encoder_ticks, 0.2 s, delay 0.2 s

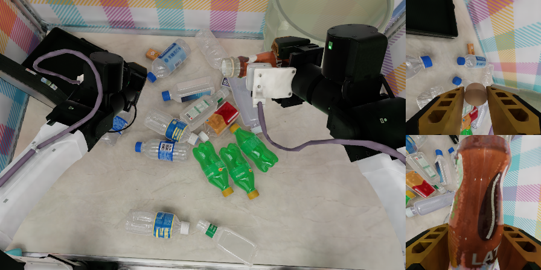R joints 18 95 97 -38 -8 -84, 455 -137 302, 71 38 -59, 61 7 79, 55. L joints -17 100 76 -17 -6 -78, 482 174 168, 74 -12 -66, 58 -40 72, 34. Camera 157 -6 753, 30 1 -95, 5 -100 0
2248,3131,3150,1618,1952,1097,55,1852,3189,2917,1854,1980,1161,34

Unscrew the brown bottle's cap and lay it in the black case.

2210,3144,3212,1735,2028,1162,47,1874,3260,3003,1763,1859,1238,27
